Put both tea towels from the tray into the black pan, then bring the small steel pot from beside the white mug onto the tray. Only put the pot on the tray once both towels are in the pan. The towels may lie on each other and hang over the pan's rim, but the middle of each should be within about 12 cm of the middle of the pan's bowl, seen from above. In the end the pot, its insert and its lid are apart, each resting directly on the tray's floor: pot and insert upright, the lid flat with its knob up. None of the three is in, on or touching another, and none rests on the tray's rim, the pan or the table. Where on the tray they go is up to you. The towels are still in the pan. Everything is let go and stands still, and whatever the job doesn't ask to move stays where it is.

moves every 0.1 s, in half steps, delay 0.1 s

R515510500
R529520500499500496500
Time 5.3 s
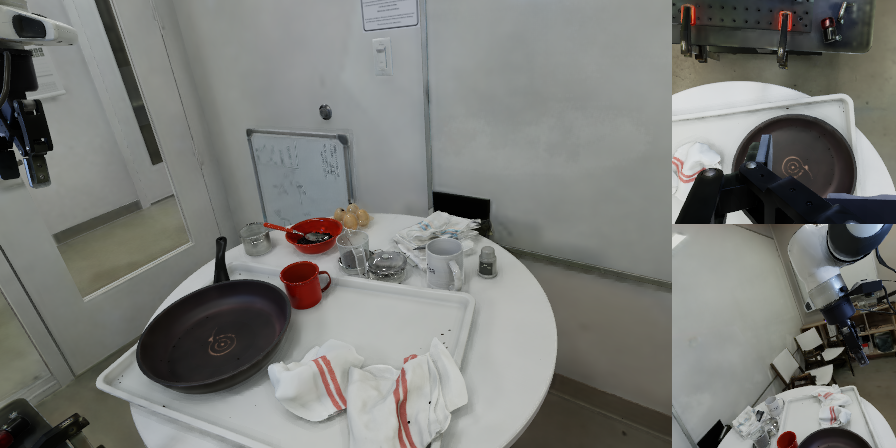C526 R394534378486598484416497554089e361447278

R563542502500500494500
R592562504499498490500
R623582504499498488500
R642596505499496488500
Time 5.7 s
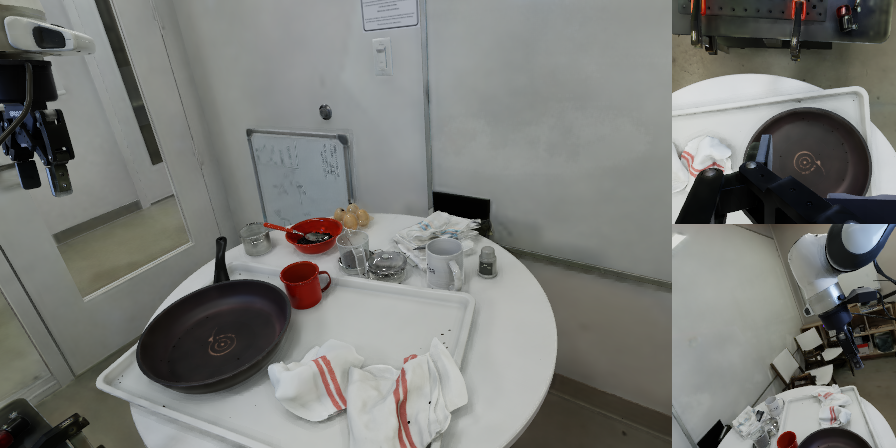C526 R402539378490598484416501555089e362446281

R653604506499496488500
R655608506499496488500
R655608508498496486500
R655608508498496486500
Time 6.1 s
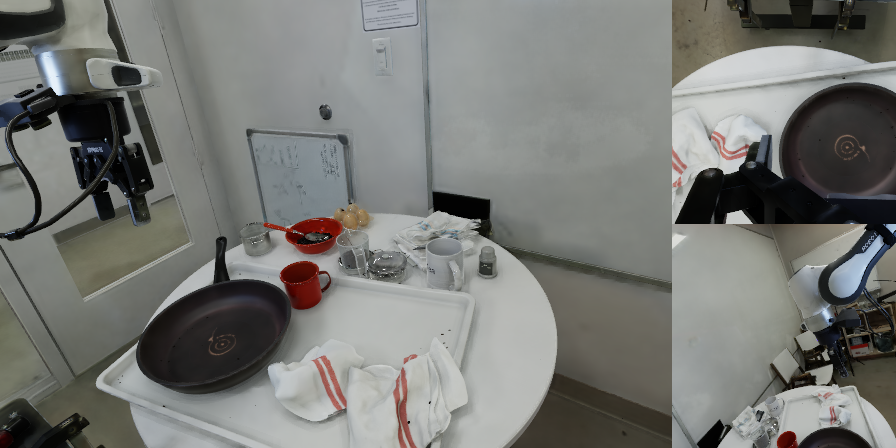C526 R424554378498599484416507554089e369443292

R654608510498496486500
R656606512498496486500
R659604515498496486500
R662604516498496486500
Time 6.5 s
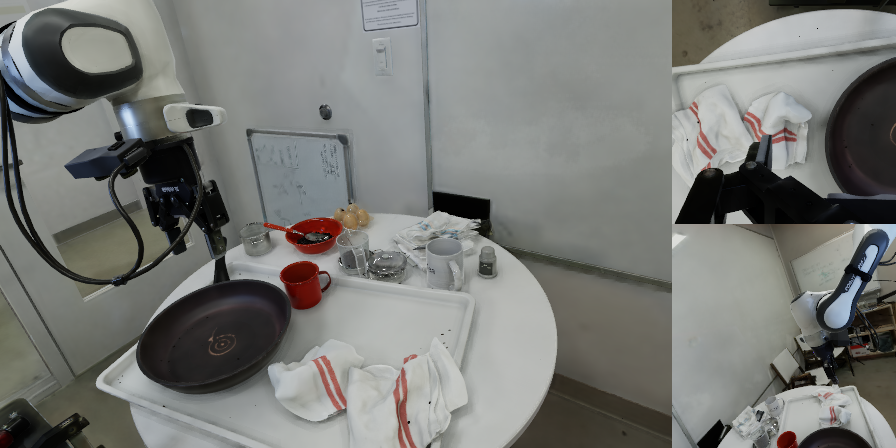C526 R446570378506598483416514553089e381443306

R664606518498496486500
R667608519498498486500
R667608519498500484500
R667610519498500484500
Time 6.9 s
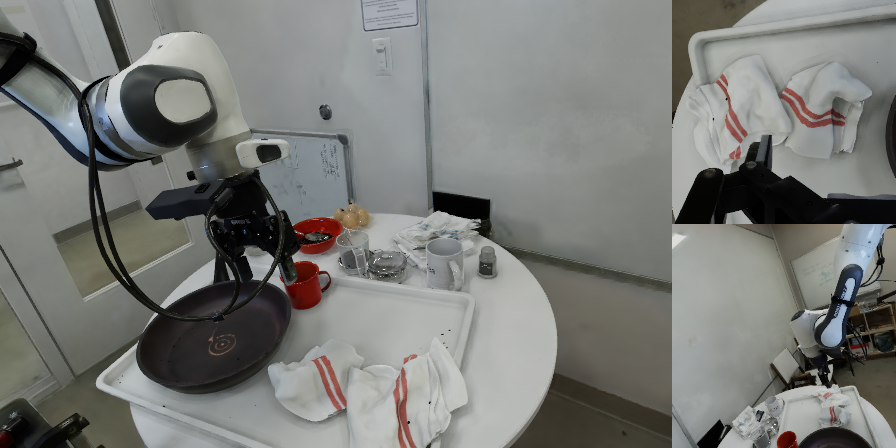C526 R468585378514598483416521551089e398449319

R663608520498500484500
R661606521500500484500
R648596520500500484500
R638586519500500484500
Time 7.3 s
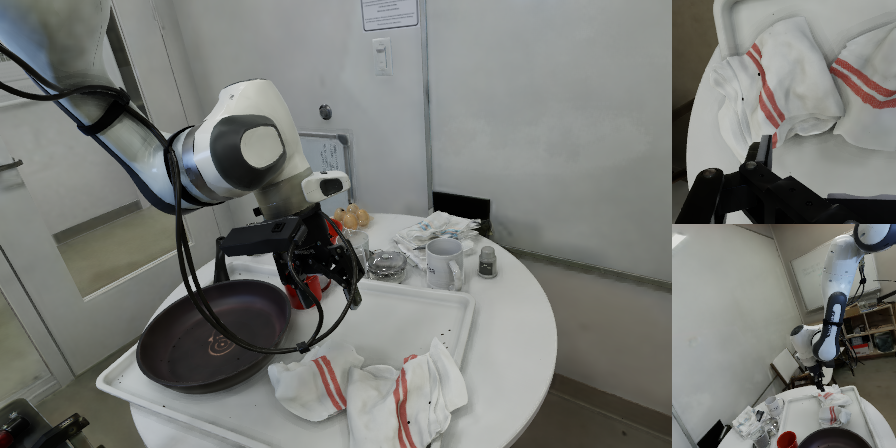C526 R492602379521596482418527550089e415460331

R619570518498500486500
R602558516499500488500
R581542515499500490500
R566528513502500491500
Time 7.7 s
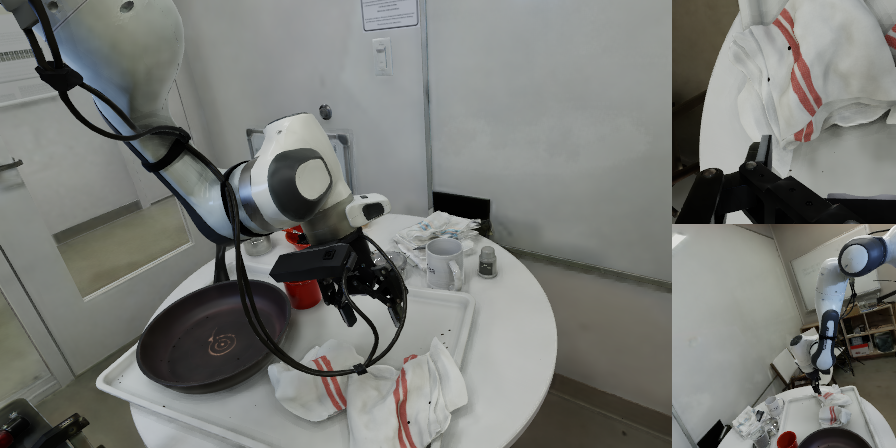C526 R504612380525595481419531549089e423470337

R546516510502500491500
R533506508500500494500
R524500504
R518496504
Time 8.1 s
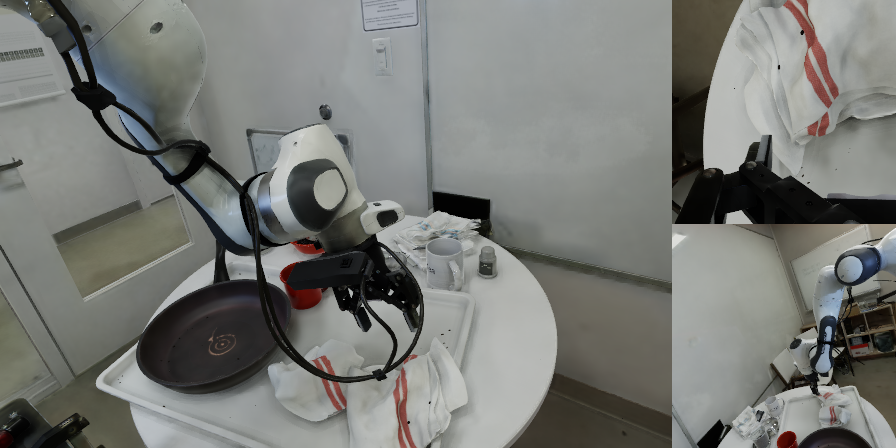C526 R509615381527595482419533549089e426474339

R517494502
R515496502
R513496501
R508500500
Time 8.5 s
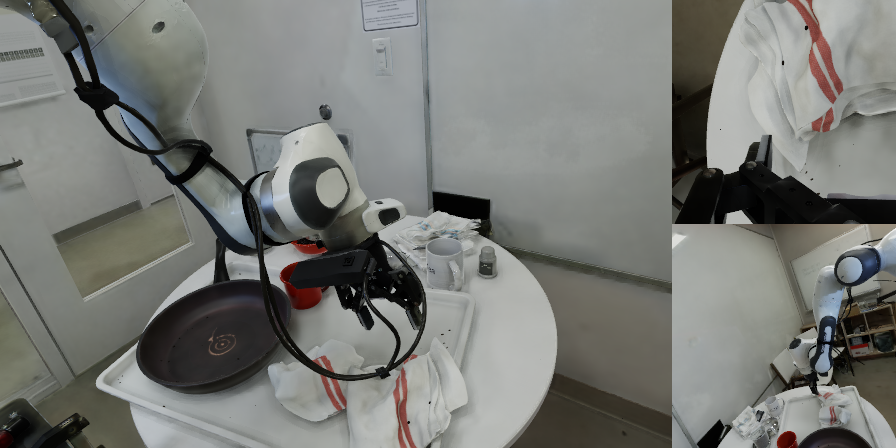C526 R510614381528594482420533549089e426474339

R504500501
hold
hold
hold
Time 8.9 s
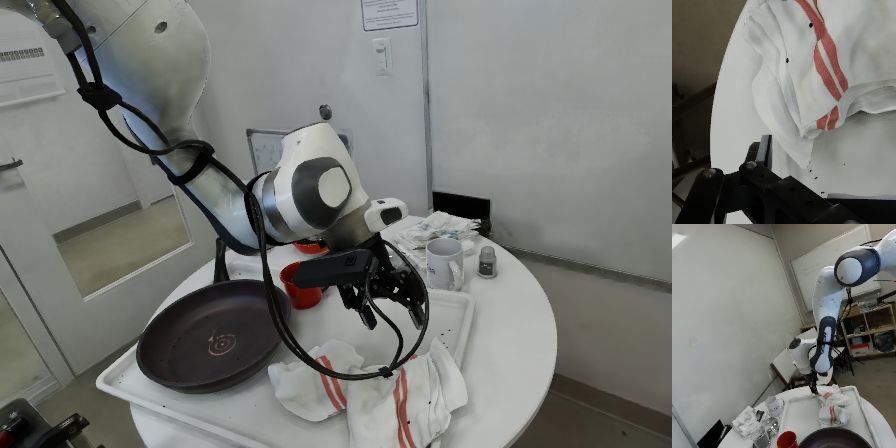C526 R511614381529594481420534549089e426475340

hold
R501514496
R504530493
R511550487
R516568483
R521574484
R522574488
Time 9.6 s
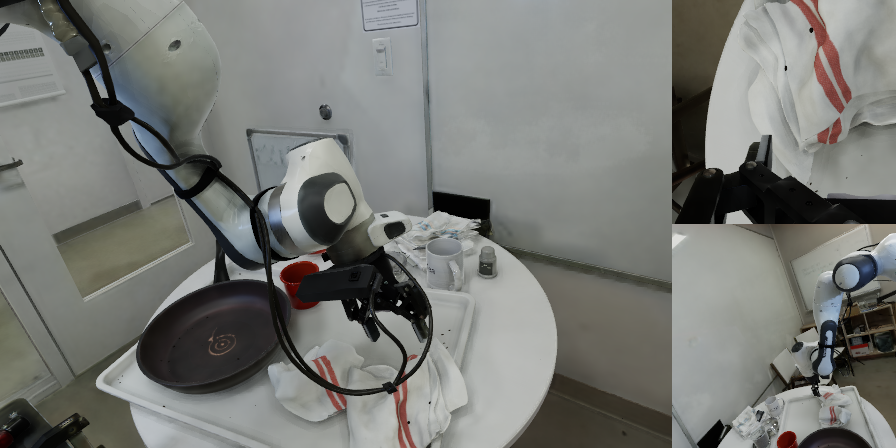C526 R512621379528594481420534549089e429478341

R525568491
R525562493
R524550496
R520540497
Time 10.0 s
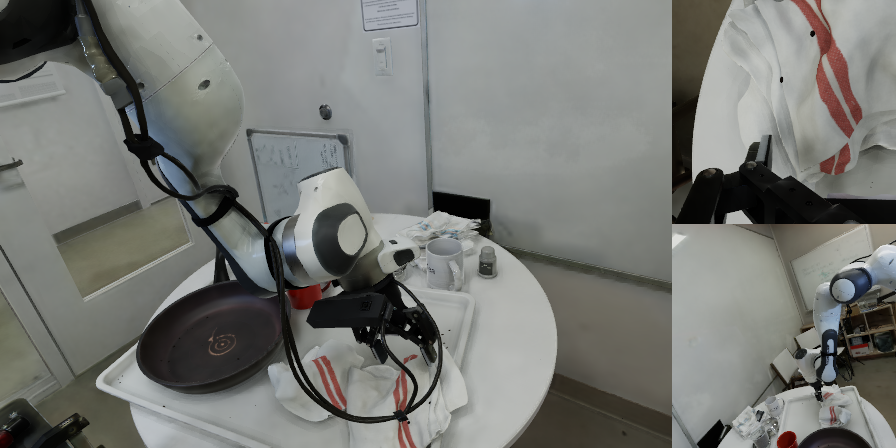C526 R514631377528594481420534549089e432485344

R516524498
R510512499
R508504500504500499460
R504500501502500499460
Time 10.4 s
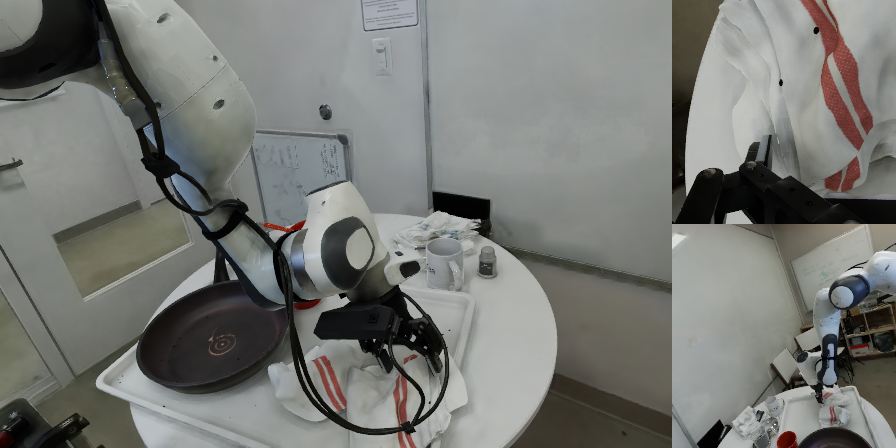C526 R516635376529594481420534549087e434489344

R504498499502500499460
R502500499502500499460
R502500499502500501460
R499500498502500501460
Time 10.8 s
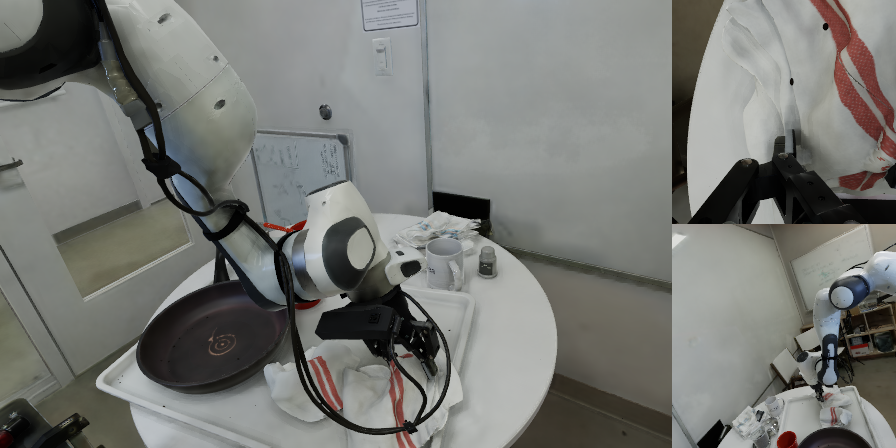C526 R516635376529594481420535549054e434490344

R498500499501500502460
R495502497501500502460
R497502495499498502465
R497502495499498502466
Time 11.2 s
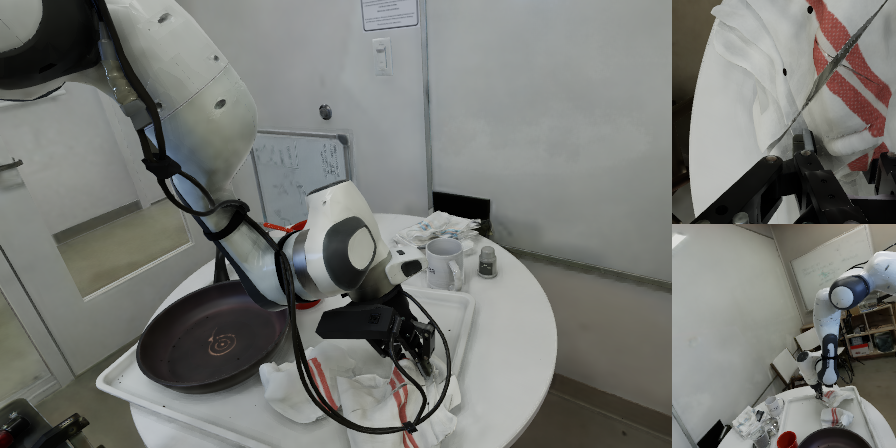C526 R517635377529594482421534550034e434489344

R495502495499498502466
R497502495499498502467
R497502497
R497502497
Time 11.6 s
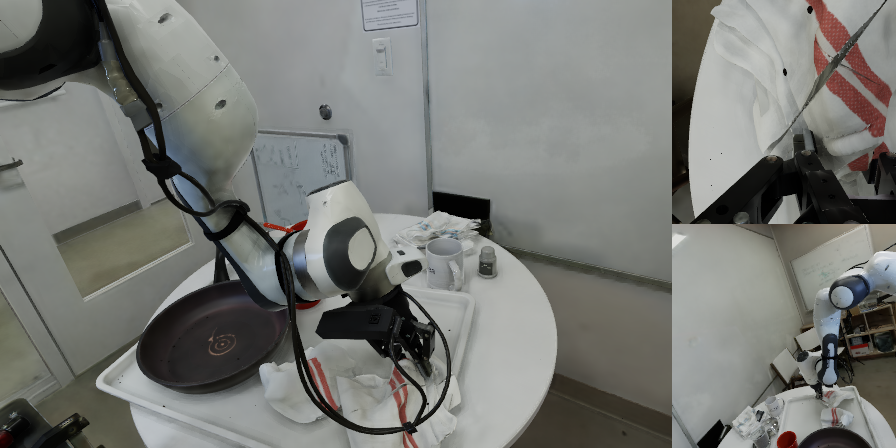C526 R517635377529594482421534550034e434489344

R497502497
R497502497
R495484497
R495468497
R490436501
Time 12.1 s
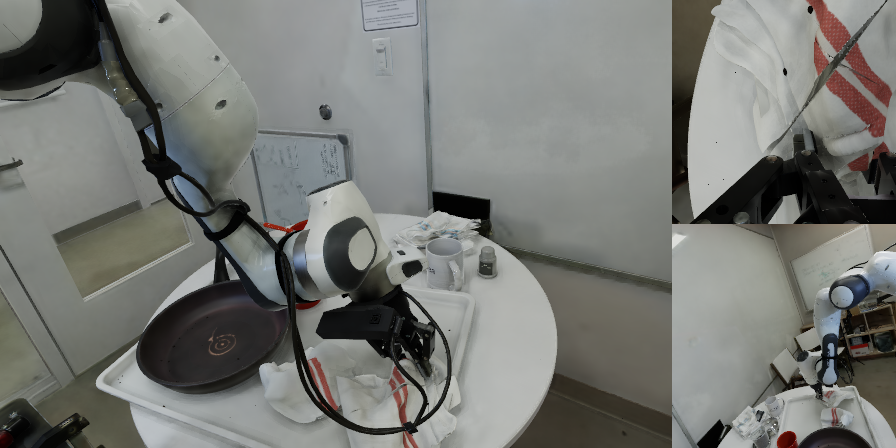C526 R517635377529594482420534550034e434489343

R486408502
R479370506500500500468
R471344508500500500473
R461338509500504500474
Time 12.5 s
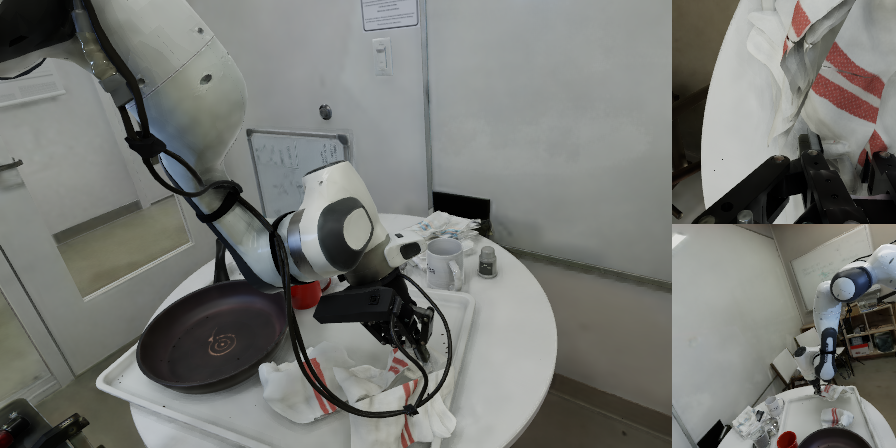C526 R517625378530594482419535548027e432483341

R453342509501506502474
R450364507501506504474
R452386505503506503490
R457416503503506503490
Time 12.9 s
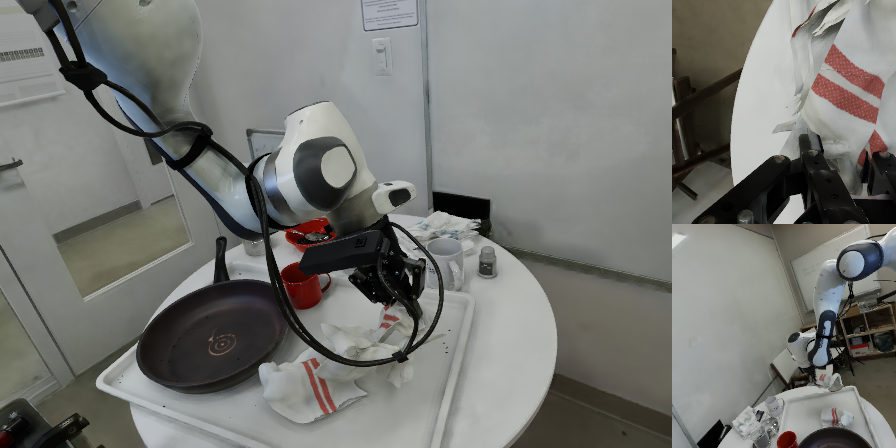C526 R514603380530594482419535547026e424470336

R461438502503506503490
R467460501503506503490
R473474501502506501490
R478480502502506501490
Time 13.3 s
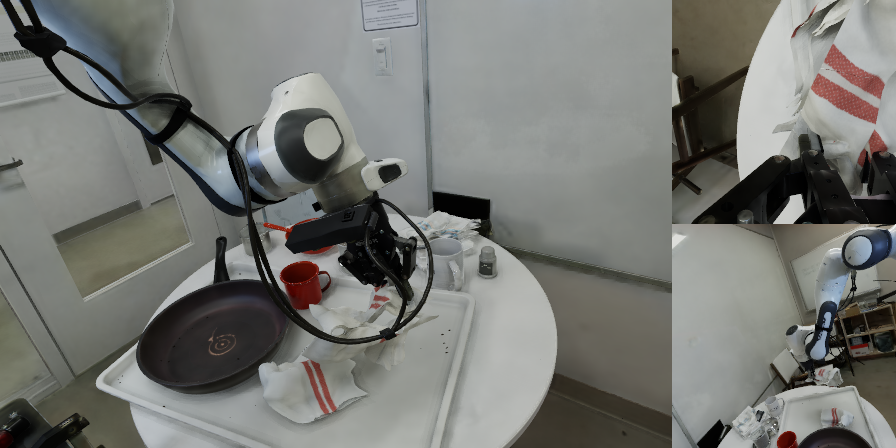C526 R512597379530594482419535547026e421465333

R480482503502506501490
R483482505502506501490
R483480507502506501490
R485482506
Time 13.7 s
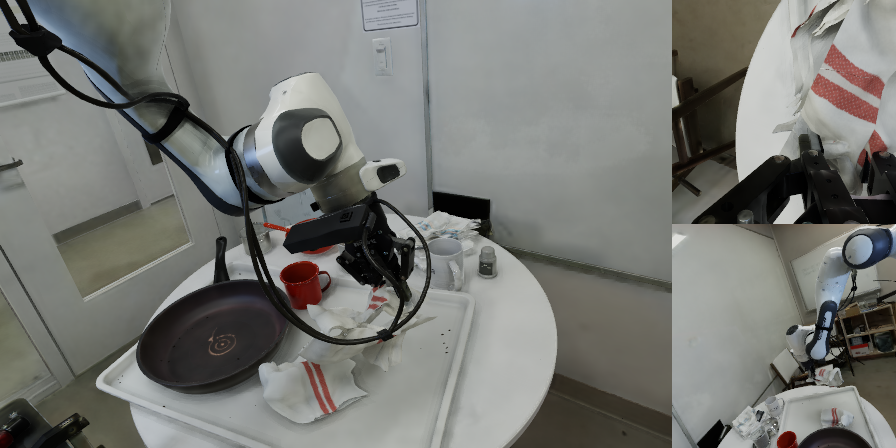C526 R511597379529594482419535548026e420465333

R486486504
R490492503
R496498499
hold
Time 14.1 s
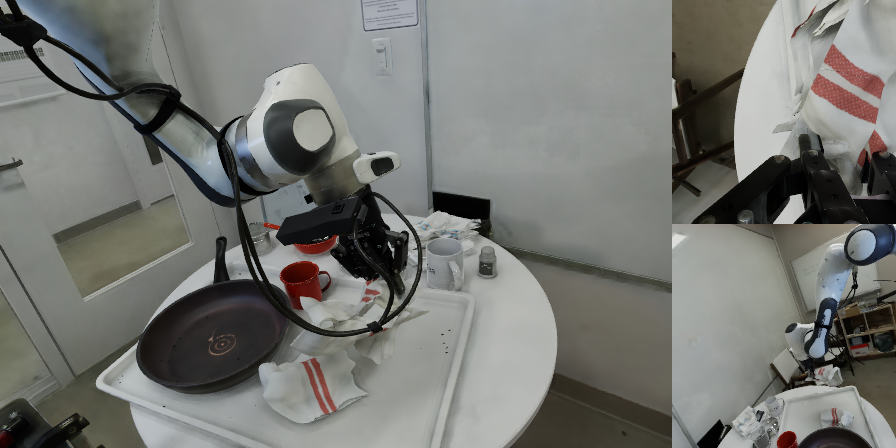C526 R509595380529594482420534549026e418463332

R503504497
R506504498
R506502498
R506502500
R506502500
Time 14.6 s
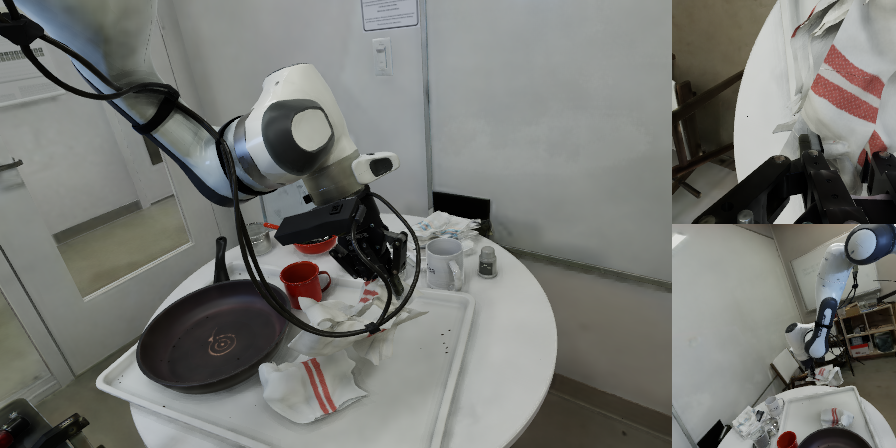C526 R509595380528594482420534549026e418463332

R505502503
R505502503
R503502503
R503502503
R489502511
R474502519502500501490
R443500536503500505490
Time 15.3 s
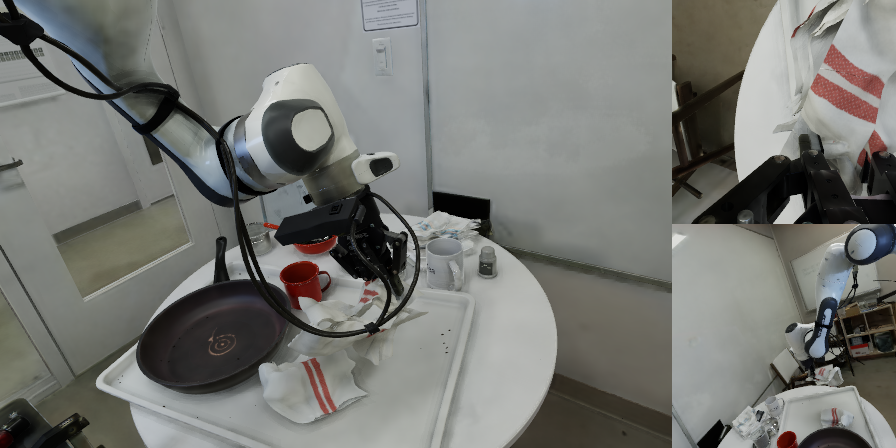C526 R509595380528594482420534550026e418463332

R414498548505500509490
R378496564508502512490
R351488571508502514490
R337482573508504514490
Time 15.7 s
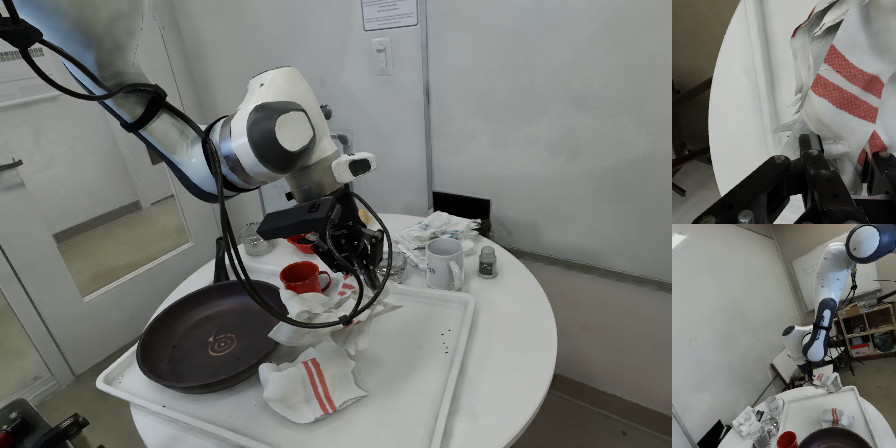C526 R495596391524596485419528551026e414462334

R333478572508504514490
R334478570509504516490
R336478567509504516490
R340480566509504516490
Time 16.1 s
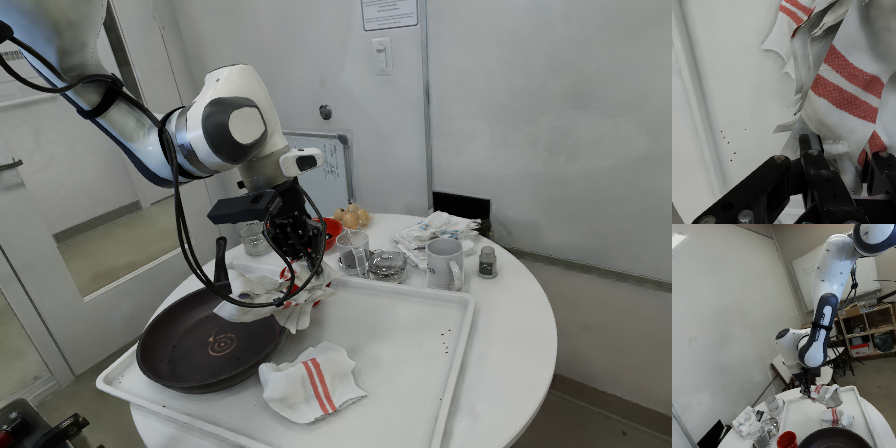C526 R471595405516598490418519554026e408459335

R342482566508504514490
R342482566508504514490
R344482567508504514490
R344484567508504514490
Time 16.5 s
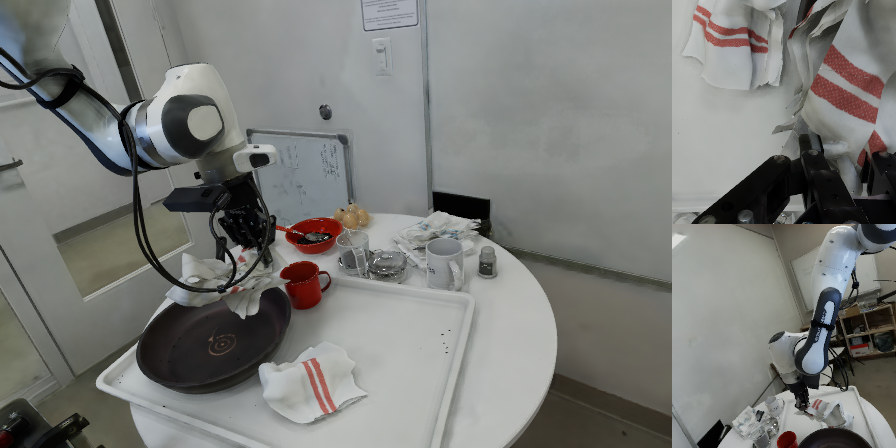C526 R450594416510599494418512556026e403457336

R347484568508504514490
R358508563508502512490
R369530560508502512490
R403572547505502509490
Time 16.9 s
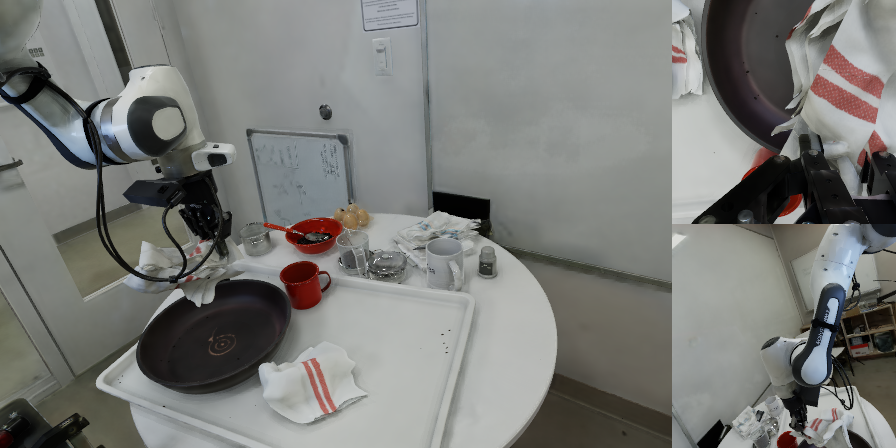C526 R424594428502600498418503557026e398458340

R432608539504502507490
R460626529
R480628526
R496610524
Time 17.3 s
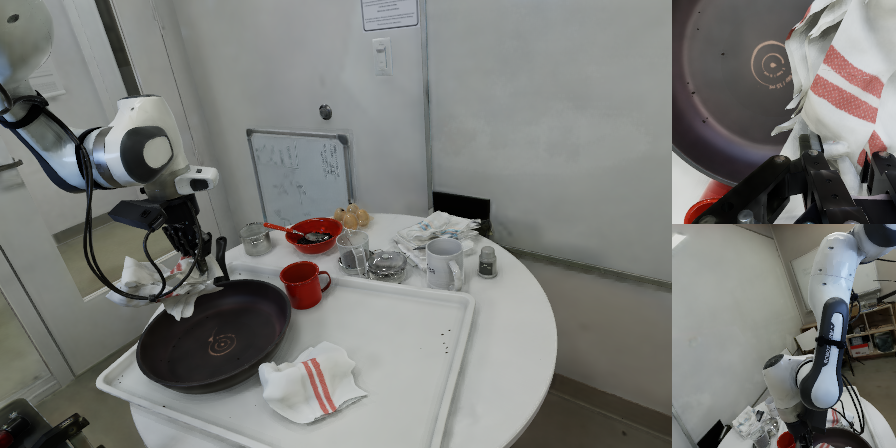C526 R414607431499600499418500558026e398462347

R504592524
R506566523
R508548521
R507528519503500497540
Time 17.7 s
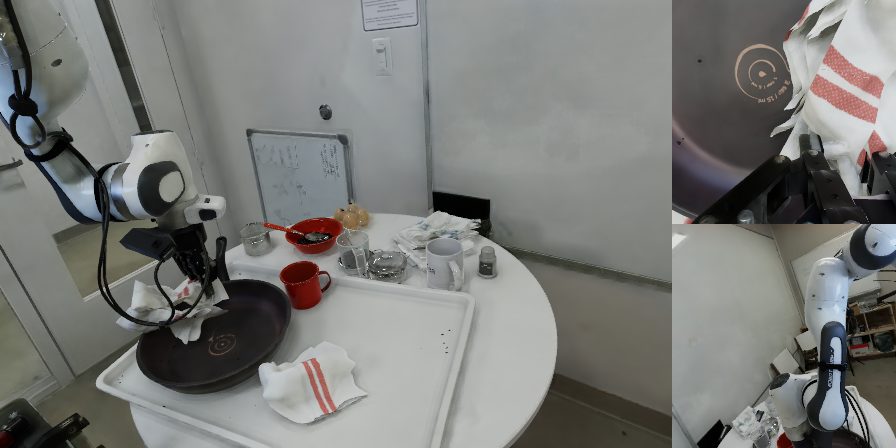C526 R413620432498600498419499558026e401470354

R507514517503500497540
R506506515503498497540
R506502513503498497540
R505502511503498497540
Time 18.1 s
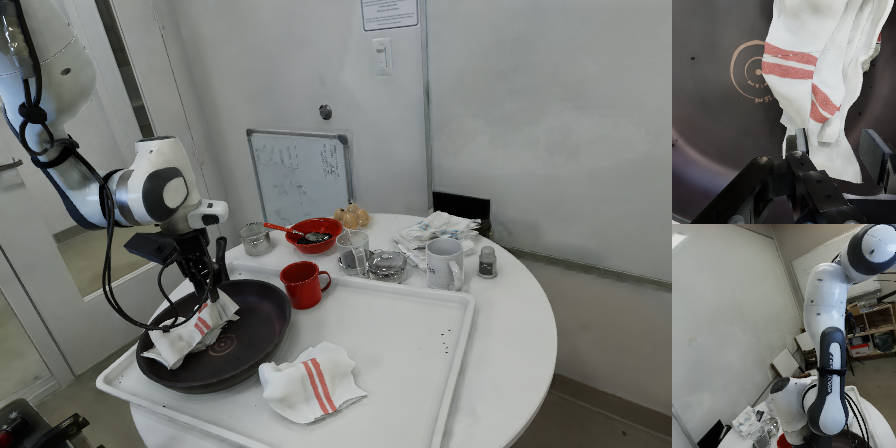C526 R414622433498600499419499558048e402472356

R504504507501498498537
R501504504501500498528
R501504502500500500519
R501504502500500500511
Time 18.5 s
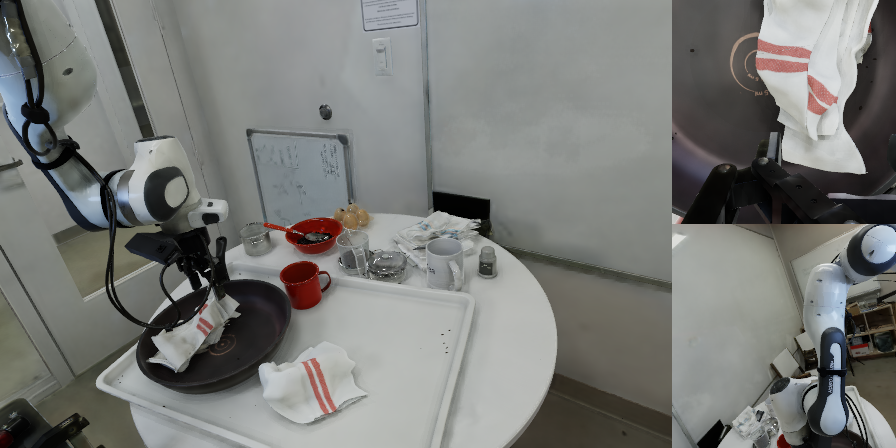C526 R414623434500600500418500558087e402473356

R501502502
hold
hold
hold
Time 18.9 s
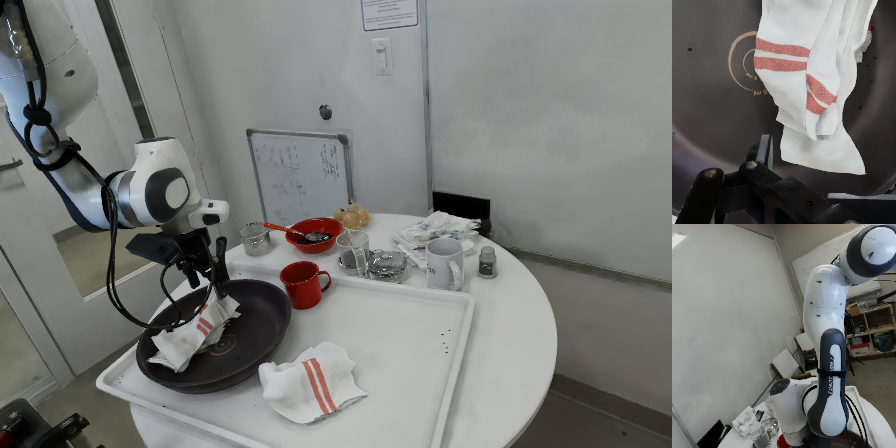C526 R414623434500600500418500558089e402473356

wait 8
R501482498
R503466495
R508428492
R512392484
R540372456
R563368427
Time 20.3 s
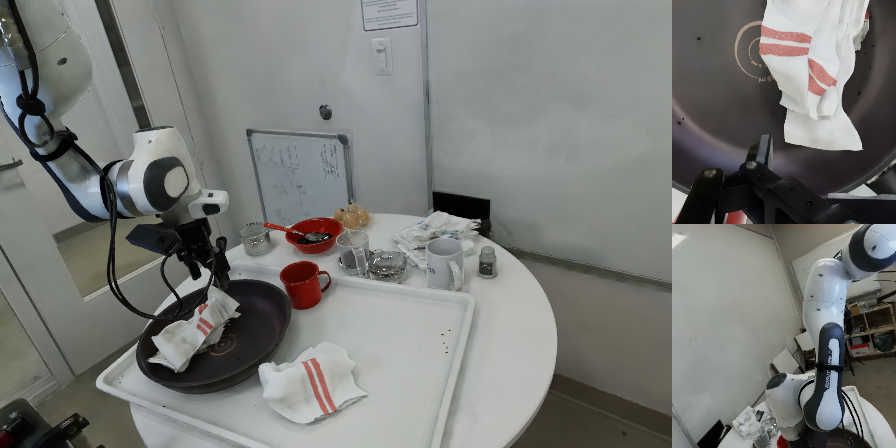C526 R417616436501600501419501558089e401470353

R591408392
R610450371
R616488363
R615508365
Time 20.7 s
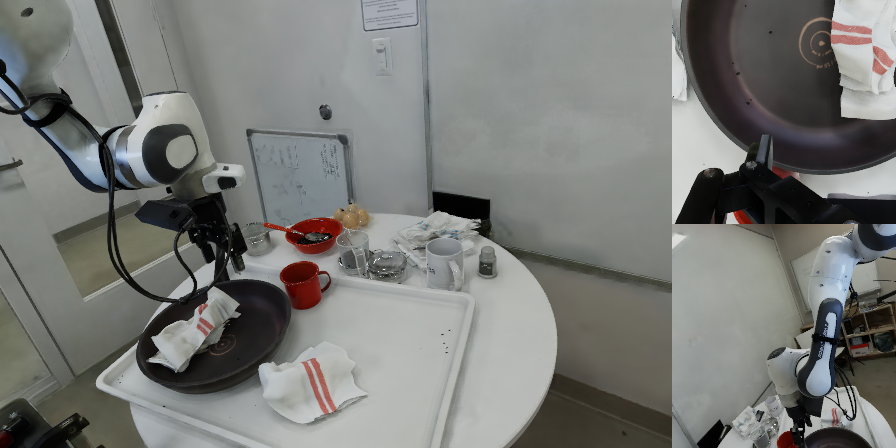C526 R433604424502600500419501558089e403461342

R615512375
R615512382
R613508389
R609508396
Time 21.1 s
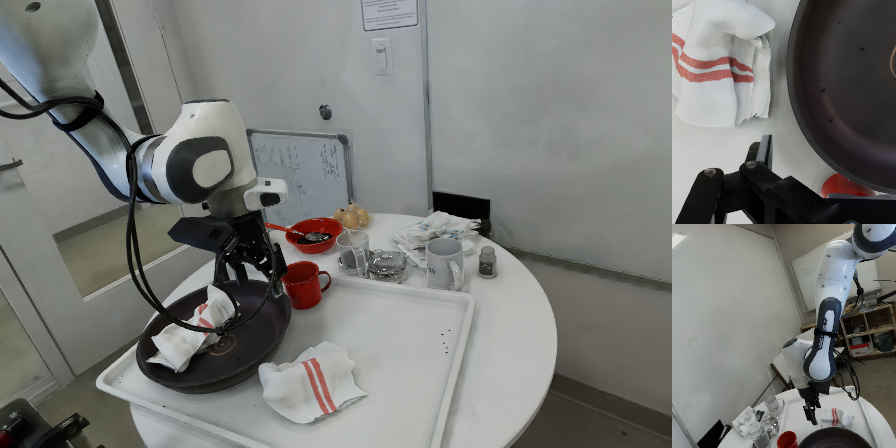C526 R454607405501600498419502558089e410460336

R596508410
R584510421
R566512439505496503500
R555512452505496503500
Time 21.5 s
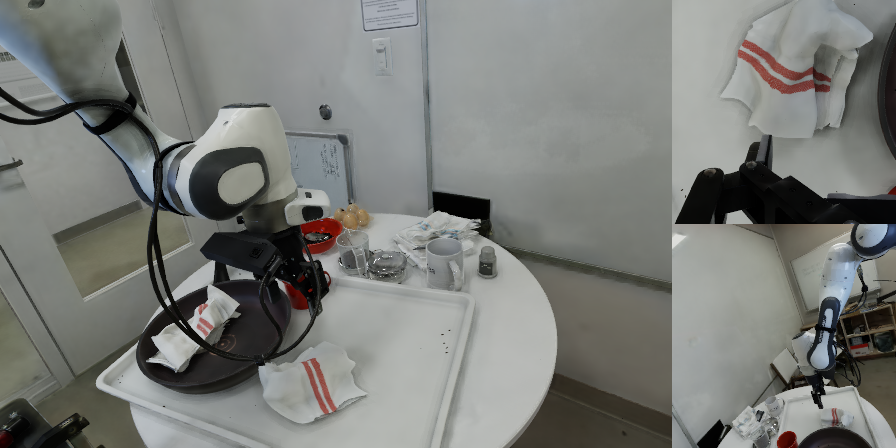C526 R470608390501600498419502558089e415460331

R542510470
R532508481
R517506495
R509504502
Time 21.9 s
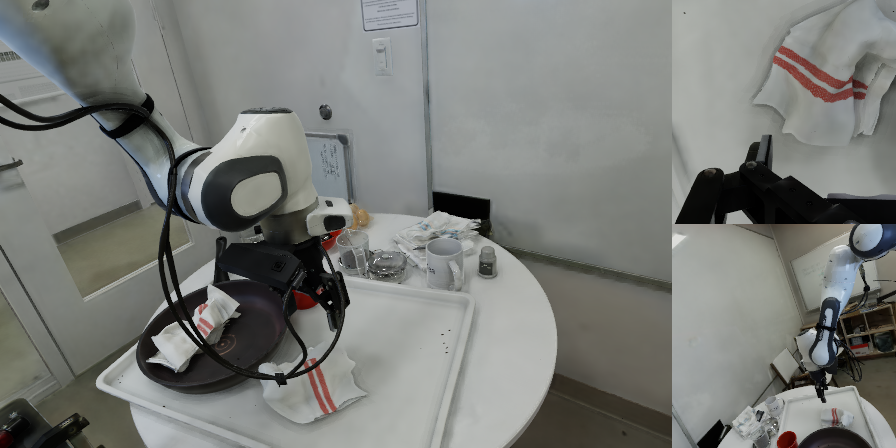C526 R477609384500600498418502557089e418461329

R503504505
R502504506
R502504506
R502502506
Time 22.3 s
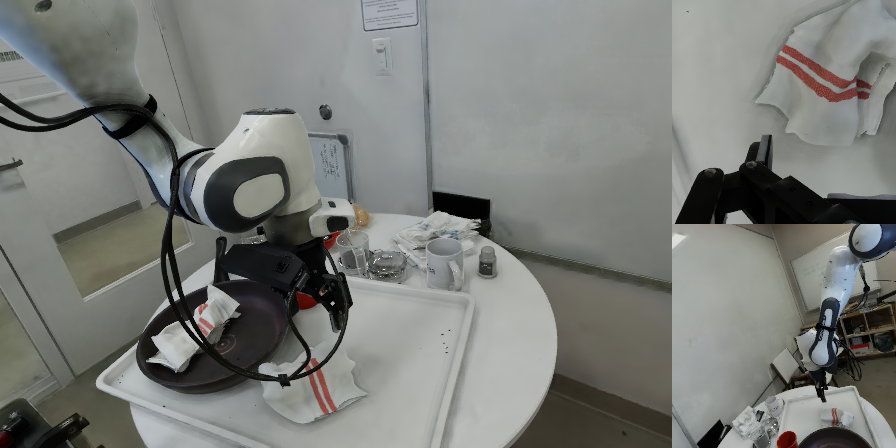C526 R478609384500600498418501557089e418461329

R501502504
hold
hold
hold
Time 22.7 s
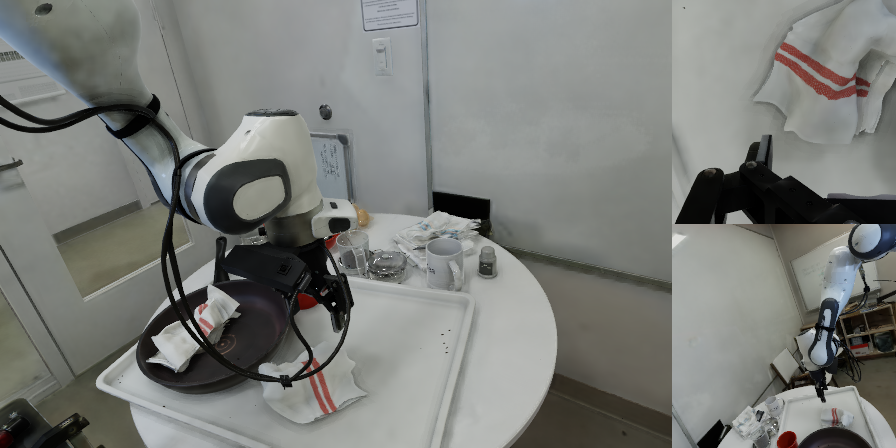C526 R478610384500600500418500557089e419462329

hold
R497500503
R497500503
hold
hold
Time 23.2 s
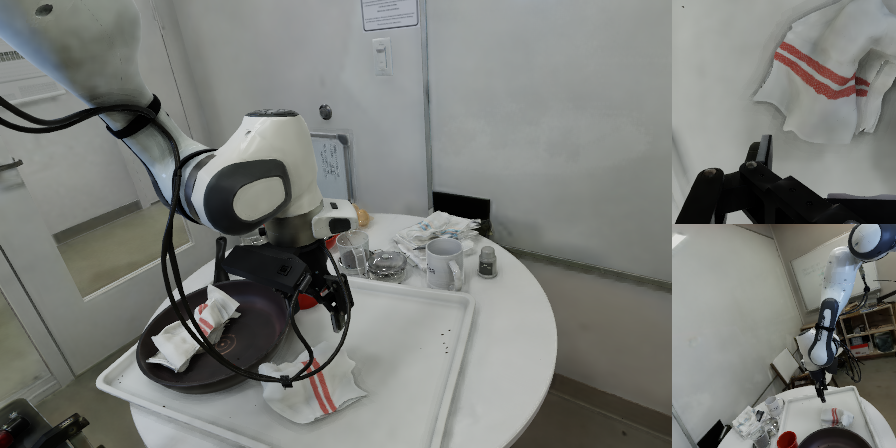C526 R478610385500600500418500557089e419462329

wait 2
R496518499500504500500
R493534498500506500500
R487562497500510500500
R484584496498512501500
R484590496498512499500
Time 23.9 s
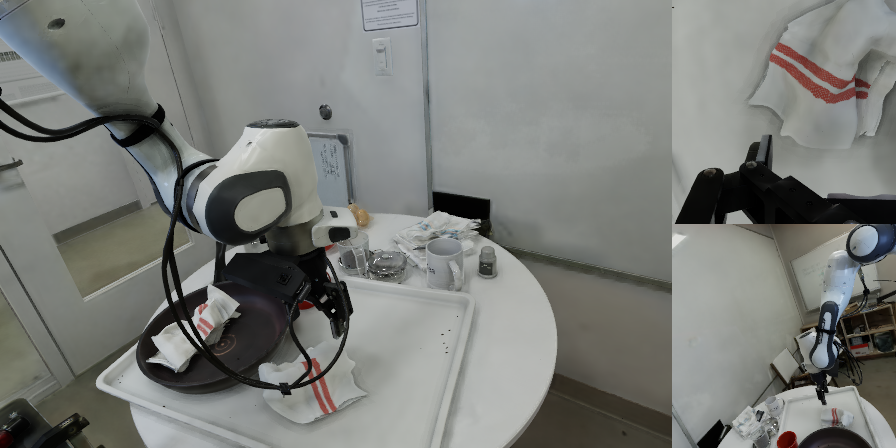C526 R477614385499600501419499558089e421464330

R491588496498508499500
R498580499497506497500
R506574498
R510560499
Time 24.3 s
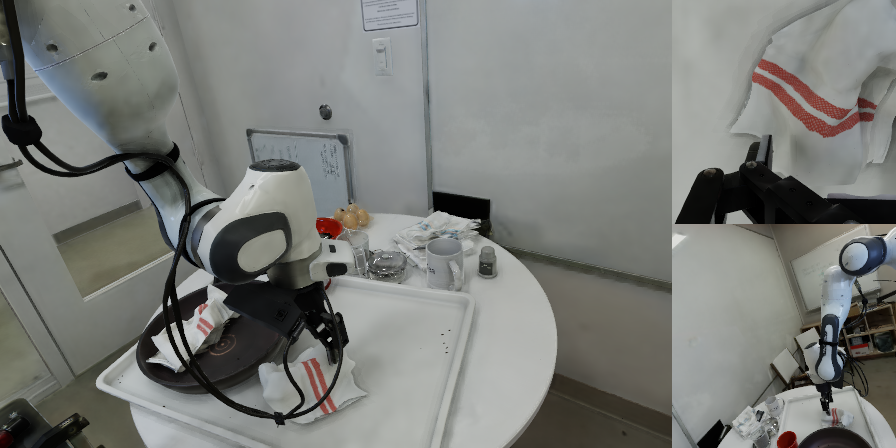C526 R474627384498600501421497561089e426471335

R510548499
R510530499
R510514499
R510504499497500497460
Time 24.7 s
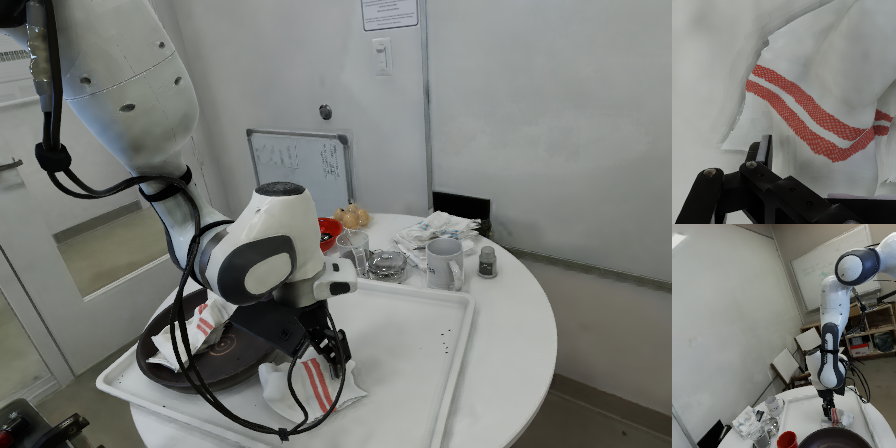C526 R474634384498600502421497562089e429476337

R508498498497500495460
R507498496495500497460
R504500493495500497460
R499504490493500498460
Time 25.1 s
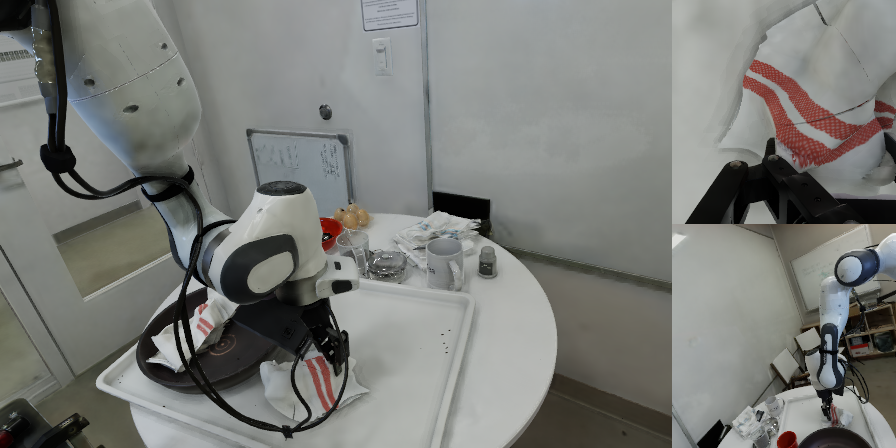C526 R476634386499600502421498562065e429477338

R494508487494500500460
R494510487494500500460
R494510487494500500460
R494510487494500500460
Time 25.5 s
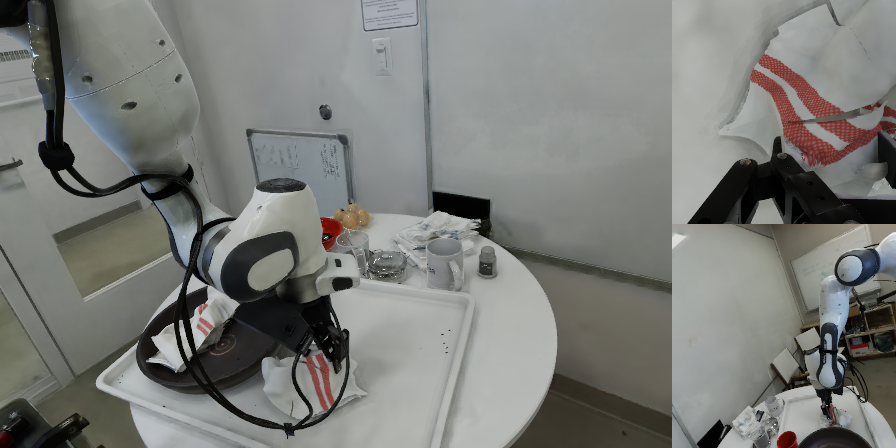C526 R476633386500600502421498562059e429476338

R494510487
R494510487
R494510487
R494510487
R492492488
R491476488
R489442489
R484410488
R480380487
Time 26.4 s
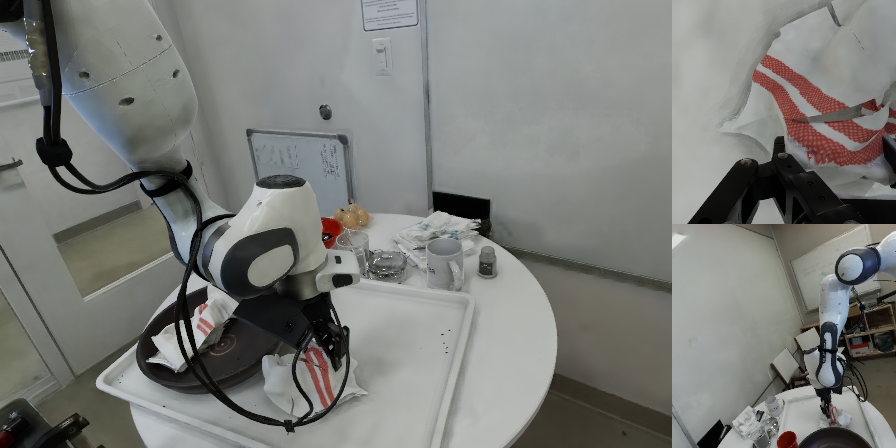C526 R477631386500600502421499562059e428474337

R473360485
R468364482
R466374480
R466402480
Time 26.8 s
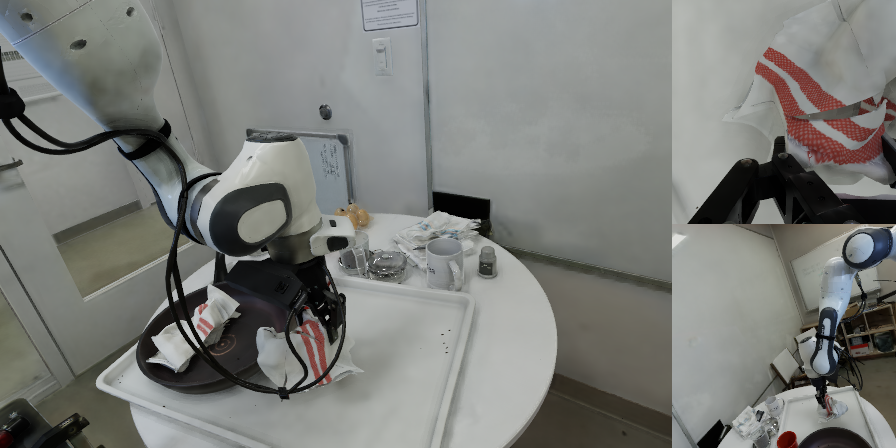C526 R477615387501600501421500561059e421465333

R468426480
R472454481
R474472482
R477482483
